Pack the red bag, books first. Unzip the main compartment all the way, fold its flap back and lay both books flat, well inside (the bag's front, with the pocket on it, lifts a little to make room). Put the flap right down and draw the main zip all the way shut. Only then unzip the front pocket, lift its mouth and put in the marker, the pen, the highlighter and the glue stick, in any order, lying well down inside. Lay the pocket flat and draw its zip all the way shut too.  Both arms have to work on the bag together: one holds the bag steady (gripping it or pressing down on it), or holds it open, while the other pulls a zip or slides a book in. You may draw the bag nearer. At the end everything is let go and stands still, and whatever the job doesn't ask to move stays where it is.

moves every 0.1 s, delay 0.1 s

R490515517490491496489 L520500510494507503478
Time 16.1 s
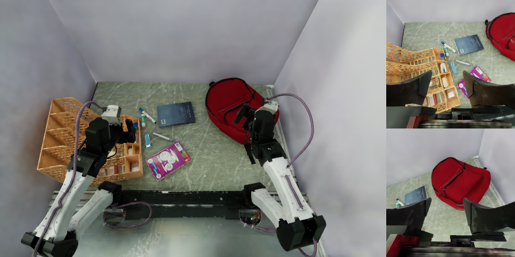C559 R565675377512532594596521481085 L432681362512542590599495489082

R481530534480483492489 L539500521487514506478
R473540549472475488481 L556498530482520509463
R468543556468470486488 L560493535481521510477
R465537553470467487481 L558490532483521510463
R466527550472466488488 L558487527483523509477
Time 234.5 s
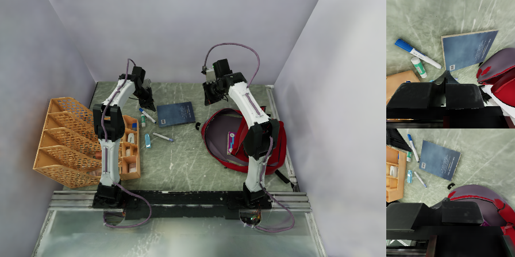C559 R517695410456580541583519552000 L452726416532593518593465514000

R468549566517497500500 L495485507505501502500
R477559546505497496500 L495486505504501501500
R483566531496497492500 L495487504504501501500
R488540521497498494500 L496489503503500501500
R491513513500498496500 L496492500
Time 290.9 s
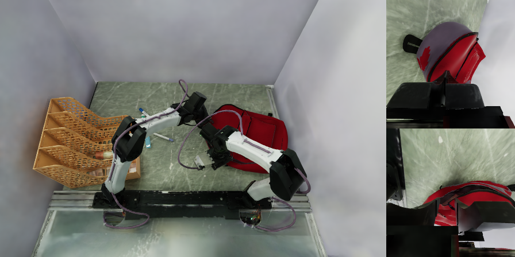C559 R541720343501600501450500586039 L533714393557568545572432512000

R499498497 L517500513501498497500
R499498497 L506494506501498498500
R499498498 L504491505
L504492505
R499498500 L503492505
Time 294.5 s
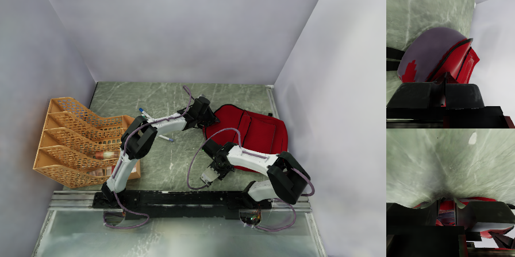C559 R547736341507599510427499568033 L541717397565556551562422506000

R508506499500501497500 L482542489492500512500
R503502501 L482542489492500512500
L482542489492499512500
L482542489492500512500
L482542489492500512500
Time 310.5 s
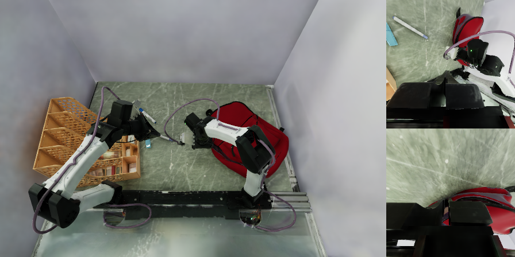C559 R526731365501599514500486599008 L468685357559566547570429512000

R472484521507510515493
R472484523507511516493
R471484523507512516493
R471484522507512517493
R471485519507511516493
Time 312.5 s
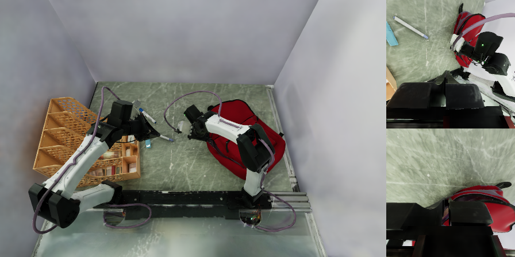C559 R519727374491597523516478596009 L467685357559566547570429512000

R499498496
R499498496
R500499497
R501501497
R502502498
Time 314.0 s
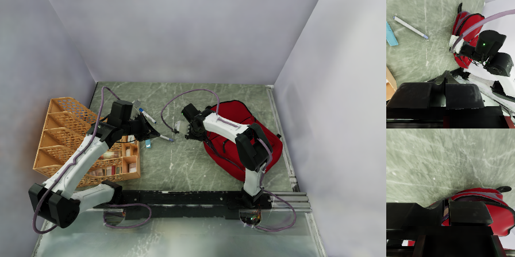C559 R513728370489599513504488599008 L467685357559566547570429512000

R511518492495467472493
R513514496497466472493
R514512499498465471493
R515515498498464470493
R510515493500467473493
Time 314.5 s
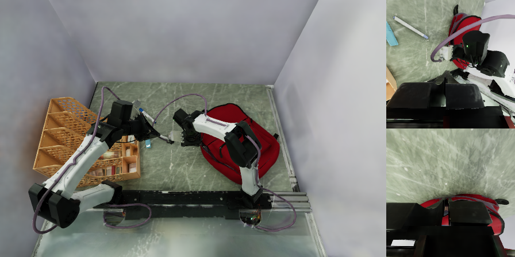C559 R511731366501600504480497598008 L467685357559566547570429512000

R505515487502469478493
R498515482502472482493
R495515480502473483494
R498516480503475484494
R506516489503479484493
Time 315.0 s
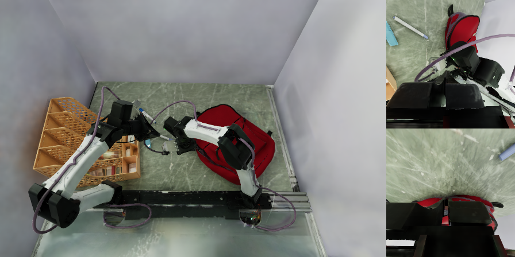C559 R504731358504600504464498593008 L467685357559566547570429512000

R513516497504482484494
R518516503504484484494
R520516506504485484494
R520516506504485484493
R520516506504485484494
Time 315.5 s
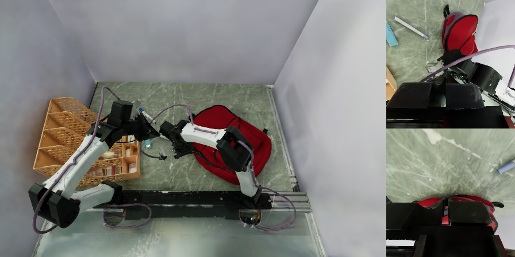C559 R502731356504600504460498591008 L467685357559566547570429512000

R520515506504486485494
R519514507504488486494
R517513508503491488494
R516512510503492489494 L501498502
R516511510503492489493 L501498503
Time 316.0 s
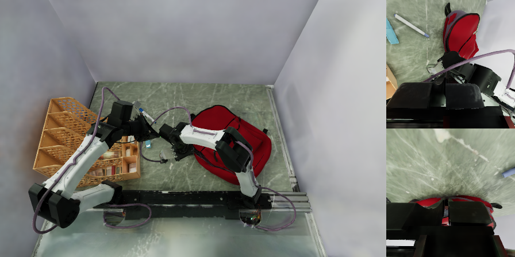C559 R503732355508600504456500590008 L467686356558567546570430513000

R516511510503492489493 L501498503
R516511510504492489493 L501498503
R515511510504492490493 L501498502
R516511511504492490494 L501498502
R516511511504492490494 L501498502
R515511511504492490494 L501498502
R515511511504492490494 L501498502
R514510511504492490494 L501498502
R514510512504492490494 L501498502
R514510512504492490494 L501498502
R514510512504492490494 L501498502
R514510511504492490494 L500498502
R514510512504493490494 L501499502
R514510512504493490494 L489494503
R514510512504493490494 L478489505
R519511502505488489494 L468485506
R523513493505483488494 L462484502
R527514485506479488494 L476494490495504501500
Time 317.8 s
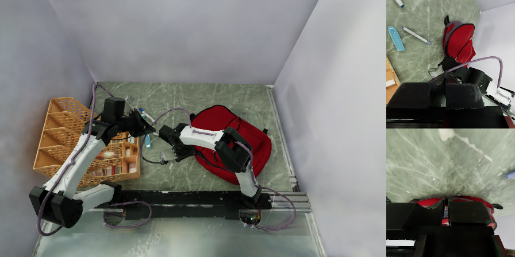C559 R506734352513599505452502588008 L459680364557561555568427510000

R525510484506478491493 L488506481491506501500
R522506485506478493493 L499513476488507501500
R521503485505478494493 L500514478488506501500
R521500486505478495493 L499514480488504501500
R521497486505479496493 L498513481489503501500
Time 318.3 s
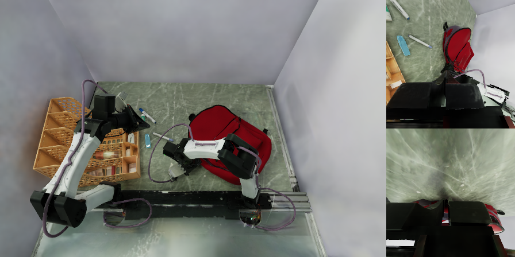C559 R514739343519598511435504576008 L457678363558561554569428507000

R524495487504480498493 L498511483489502501500
R529494488504482497493 L498509485491501500500
R534494490504482496493 L498507488493501500500
R537494492504482495494 L498506491494500500500
R540494495504483494494 L499504494496500501500
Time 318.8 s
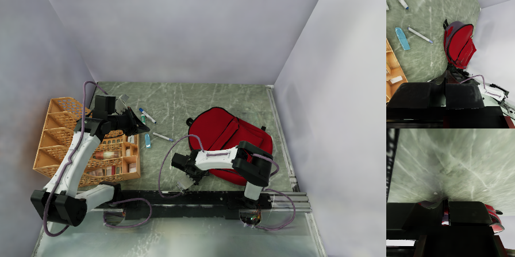C559 R521739334512598515423499564008 L457680360560565548569428511000

R542493498504483493494 L499503497
R543493503504485492494
R541493507505486492494
R537493510506489491494 L500499502
R529493512506491491493 L500499502
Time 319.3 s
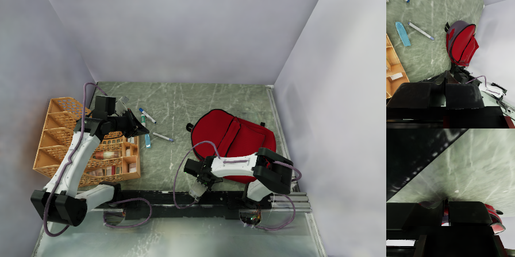C559 R531739330507599514416498554008 L456681358559566546569429513000

R527493514506492491494 L500499502
R527493515506493491494
R529493515507492491494
R529493515507493491493
R529493515507493490494
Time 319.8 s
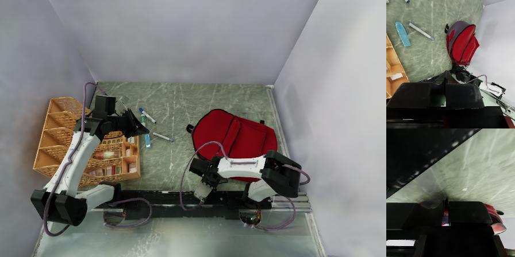C559 R535739330506599514414498550008 L456681358559566546569429513000

R529493515507494490494
R528493515508494490493
R526493514508495490493
R523493514508495490493
R522493514508496490494
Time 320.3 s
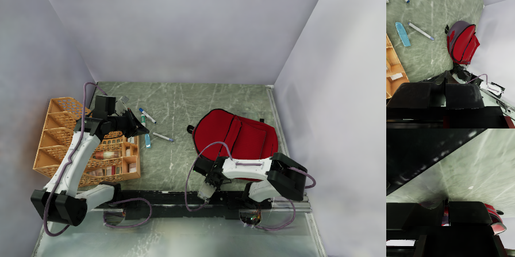C559 R537739330505599514412498548008 L456681359559566546569429513000

R521493514508497490493
R521493514508497490493
R520493514508497490493
R518493513508497490493
R515493512507498491494
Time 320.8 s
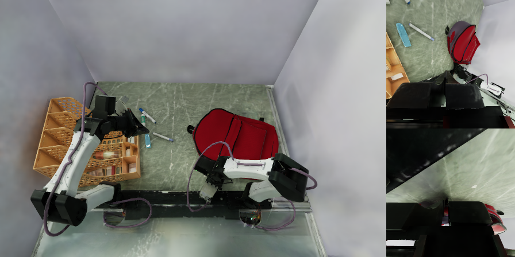C559 R540739331508599515411501545008 L456681359559566547570429513000

R510493511507499494494
R507493510507500495494
R504494509507500497493
R501495508505500498493
R499496506504500499493
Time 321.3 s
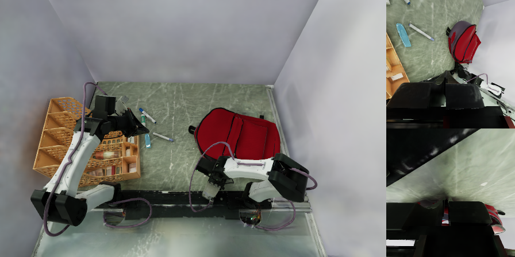C559 R543738333513597519411503545008 L456681359559566547569429513000

R498497503
R497498502
R497498502
R497499502
R497499502
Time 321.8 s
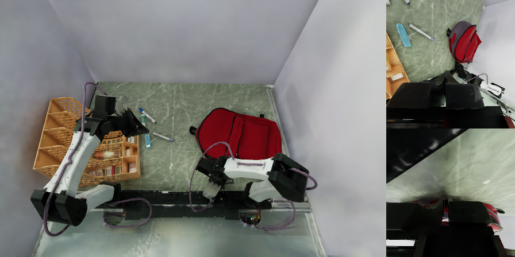C559 R543738333514597520411504545008 L456681359559566547569429513000

R497499501
R497499501
R497499501
R497499501
R497499501
R497499501
R497499501 L514502505
R497499501 L528504510
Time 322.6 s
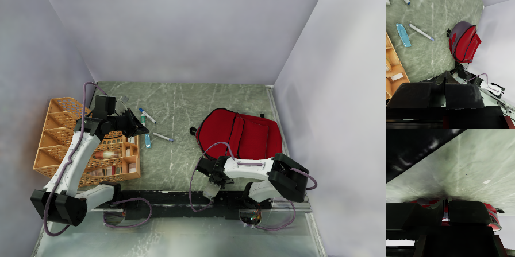C559 R543738334514597520411504545008 L456681359559566547570429513000

R497499501 L540505515
R497499501 L531504515
R497499501 L528502520501494499500
R497499501 L529500522502493498500
R497499501 L538500523502494499500
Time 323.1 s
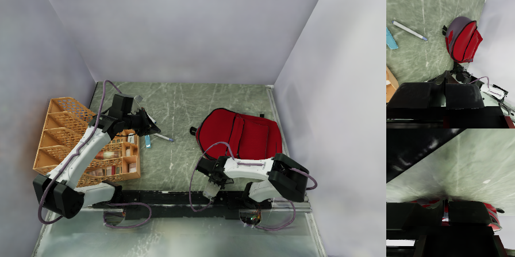C559 R543737334514597520411503545008 L472684363559567544571430511000

R498499501 L531500519501496499500
L530500521501495499500
L530500521502494498500
L537501523502495498500
L531501516501496498500
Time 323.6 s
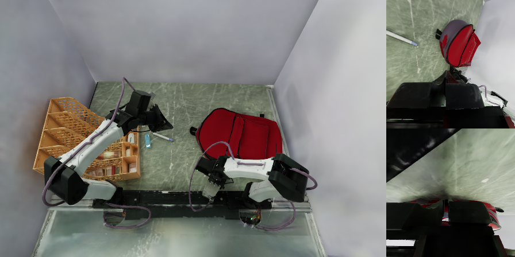C559 R542737334514597520411503545008 L486686368559567544571430511000

L531501518501496499500
L532500519502495499500
L538500522502495499500
L531502517501496499500
L530503517501496499500
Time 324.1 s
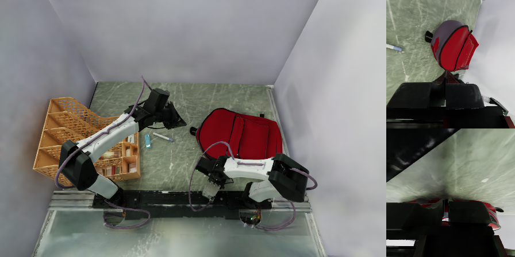C559 R542737334514597521411503545008 L500688373559567544571431511000

L531502518501496499500
L537502522501496498500
L529502517501496499500
L528509516500496499500
L527512518500496499500
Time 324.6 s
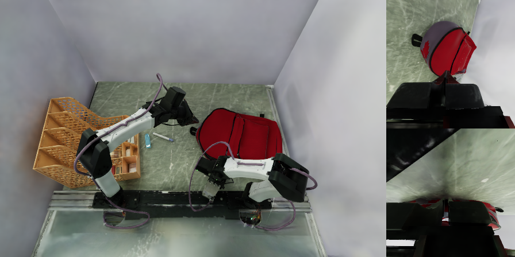C559 R542737334514597521411503545008 L513690378559567545571430511000

L528511521501496499500
L528519523501497499500
L526523524501497499500
L521518520501497499500
L522520521501497499500
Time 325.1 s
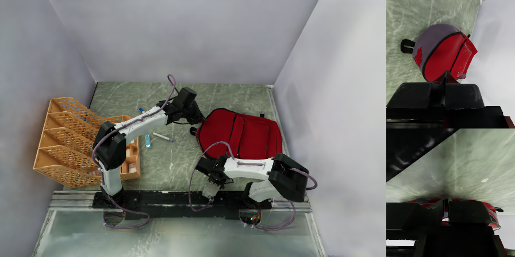C559 R542737334514597521411503545008 L522698385558568545571431513000

L523521522501497499500
L521516520502498498500
L519524519
L517530517
L514528515
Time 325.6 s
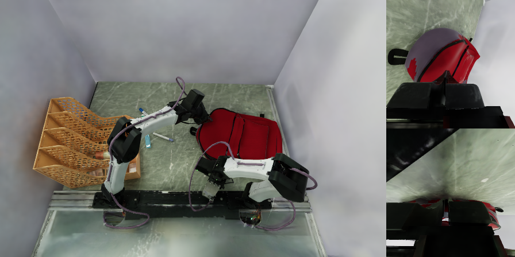C559 R542737334514597521411503545008 L529708391558568546571431513000

L511526511
L505523506
L502521504502498498500
L499528500
L496537498
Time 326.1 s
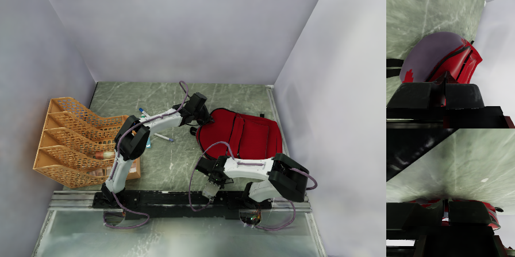C559 R542737334514597521411503545008 L533715394559565547569429511000

L495541497498498501500
L492546495497498503500
R494502500499502501493 L491546493496498505500
R489503500499504502493 L489546492494498506500
R484502501500505502493 L487546491493498508500
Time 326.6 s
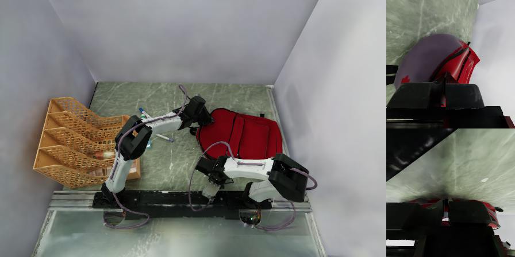C559 R542737335514597521411503546008 L535716396564557551564423507000

R480501501500506503493 L486546490492498509500
R478500500499507503493 L485546488492499510500
R478500500498507504493 L485546488491499510500
R477500499498507504493 L485545488491499511500
R477500499498506504493 L484545488491499511500
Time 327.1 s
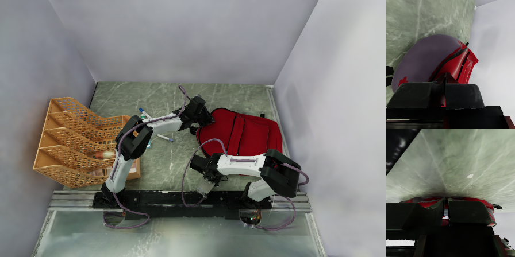C559 R537735337515596522415502552008 L535716396565556552562422506000

R482502497497504504493 L484545488491499511500
R482502496497503503494 L484545488491499511500
R483503496497503503494 L484545487491499511500
R482503496497503503494 L484545487491499511500
R485504495496502503494 L484545487491499511500
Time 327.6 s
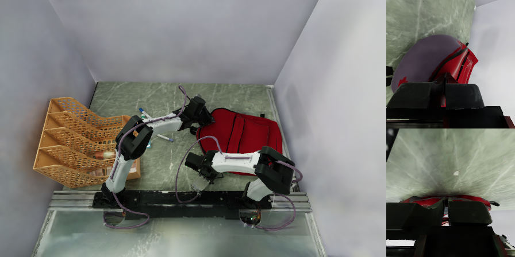C559 R533733339516596523417500556008 L535716396565556552562422506000

R486505495496502503494 L484545487491499512500
R486505495496502503494 L484545487491499512500
R484504496496503503494 L484545488491499512500
R484504495496503503494 L483545488491499512500
R487505494496502503494 L483545488491499512500
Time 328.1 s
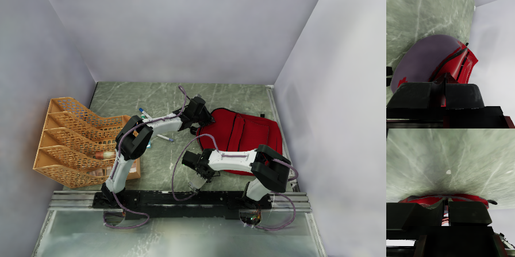C559 R530732340517596523419500558008 L535716396565556552562422506000

R489507493496502503494 L483545488491499512500
R491507492495501503494 L483545488491499512500
R491507492495501503494 L483545488491499512500
R491508492495501503494 L484545488491499512500
R491508492495501503494 L484545487491499512500
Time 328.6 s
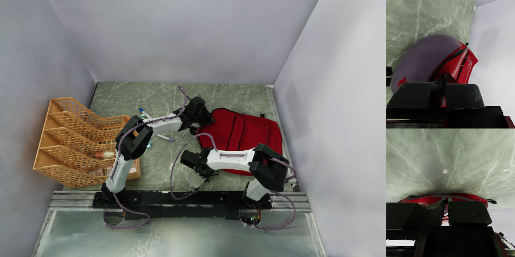C559 R529732340517596523419500559008 L535716396565556552562422506000

R492508492495500503494 L484545487491499512500
R493507492496500503494 L483545488491499512500
R493507492496499503494 L483545488491499512500
R493507492496499503494 L483545488491499512500
R493507493496499503494 L483545488491499512500
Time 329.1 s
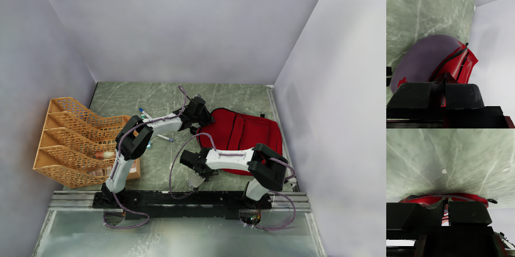C559 R529732340518596523420500560008 L536716396565556552562422506000

R493507493496499503494 L483545488491499512500
R493507492496499503494 L483545488491499512500
R493507493496499503494 L486532489491499512500
R493507493496499504494 L489519491491499512500
R493507493495499504494 L492507493491499512500
R493507493495500504494 L494495496491499511500
R494507493495499504494 L496483498493499509500
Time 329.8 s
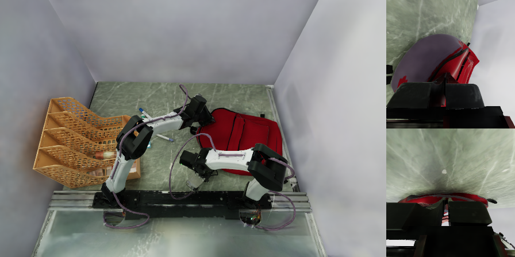C559 R529732340518595524420500559008 L535716396561563549567427511000

R494507493495499504494 L499471500496499506500
R494507493495499504494 L490466491498499503500
R494507493495499504494 L479468481
R494507493495499504494 L471474475
R494507493495499504494 L465463472
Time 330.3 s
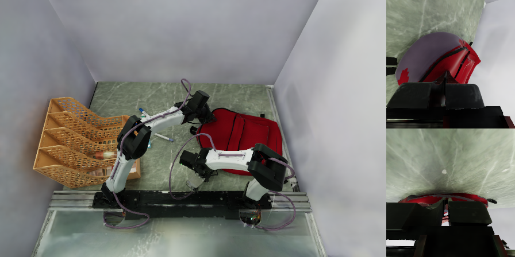C559 R529732340518595524420500560008 L532714392556570545572432515000

R494507493495499503494 L466450475504499497500
R494507493495500503494 L465448474505500496500
R494507493495500504494 L473458483505500497500
R490505497496503504494 L469466485504500497500
R486503501496506504494 L464473486503499498500
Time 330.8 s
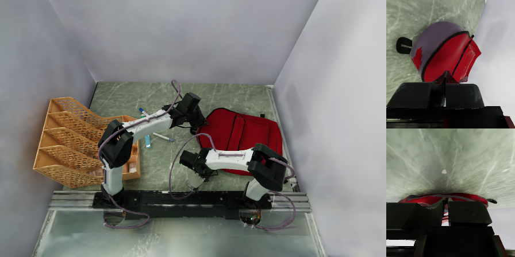C559 R529732340518596523420500560008 L521703382557568546571431514000

R483501505496509504494 L455476482
R481499507496511504494 L453468483503499497500
R483498509497512504494 L454463482504500496500
R484497510498512504494 L454466481503501496500
R490497507498509503494 L466475484502502498500
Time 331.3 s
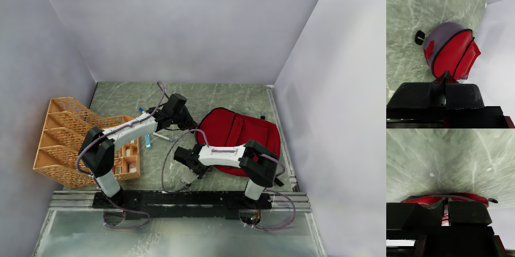C559 R523732343518596520427500569008 L506697378556568548571431515000

R491496509499509503494 L467479483501503498500
R490495511500510504494 L465482481501503499500
R488493514500512505494 L457483476
R491494513501510504494 L465482481
R491493515502510505494 L467479481502503497500
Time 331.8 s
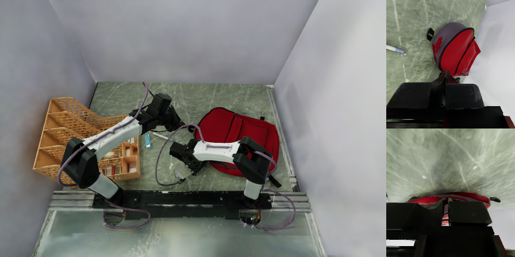C559 R519731345518597515435500576008 L492692373556567549571431515000

R490492517503511505494 L466482479501503498500
R487491520503513506494 L458485475499503499500
R489491519504511505494 L467486479
R490491520505511505494 L468484478501503498500
R491490521505512505494 L467487476500504498500
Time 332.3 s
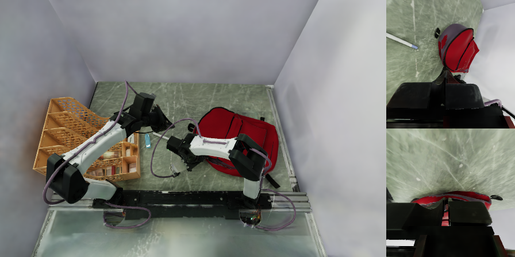C559 R516730347516598513443499582008 L481687369556566550570430514000

R489488524505514506493 L459489473499503499500
R491489522505512505493 L468488478500503499500
R493488522505512505493 L470487475500504499500
R495487523506513504493 L469490473499505499500
R493486526506514505493 L461490472498504499500
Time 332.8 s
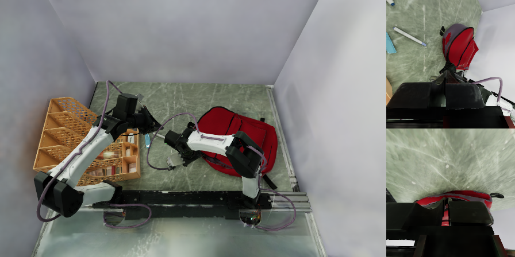C559 R512729350513599510453497588008 L468683364556567550570430515000

R495487524506512504493 L470490475499504498500
R495487525506512504493 L473490473499506498500
R497486525506513504493 L473489471499507498500
R497486529507515504493 L465486471500506498500
R498487525507512504493 L475484475502505498500
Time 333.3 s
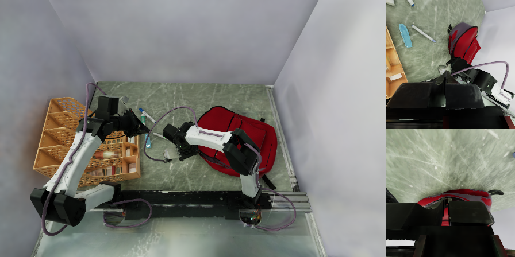C559 R508727355509599509464495593008 L453682359554569549570431519000

R497485529507514505493 L490483479503506497500
R498483532506517506493 L503486483503507497500
R497481539506520507493 L505488488502506497500
R497480541507522508493 L504488491503505497500
R501479541506522508493 L504487493503504497500
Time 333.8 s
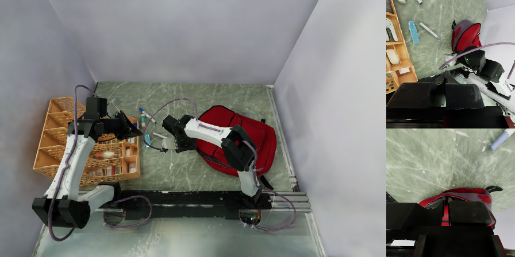C559 R504725363501600508483493598008 L450680355556568547571431516000

R504479539506522507493 L503489494503503497500
R506478539506522507493 L502492496502501498500
R508478540506522507493 L500496498
R510478540506522507493
R512477540505522507493 L499500502
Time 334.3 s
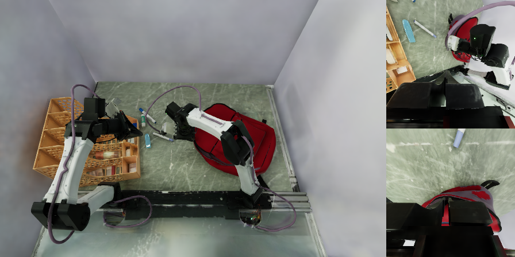C559 R503723374492599508506492600008 L450678354559566547569429513000

R513477539505523508493 L499501502
R514477538504524508493
R514478535503525510493 L500501501
R514479534502527511493 L500501501
R515481532501527512493 L500501501
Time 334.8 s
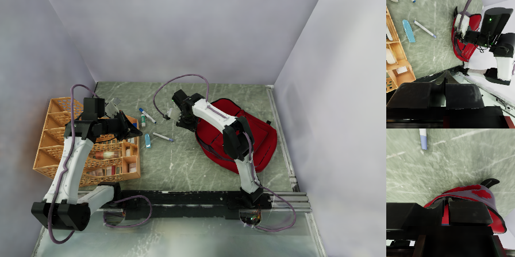C559 R505719385486598513523491597008 L450677354559566547569429513000

R515482531500528513493 L500501501
R516482531500528514493 L500501501
R518482530500529514493
R518483529498530514493
R519483528497530514493
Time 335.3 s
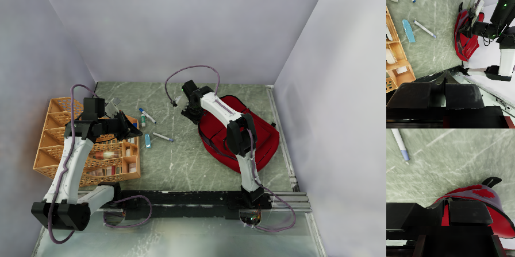C559 R510717397477596518547495588008 L450677354559566547569429513000

R515485520497525511493
R515486516497524510493
R514486513496523509493
R513485514496522509493
R511485511496520509493
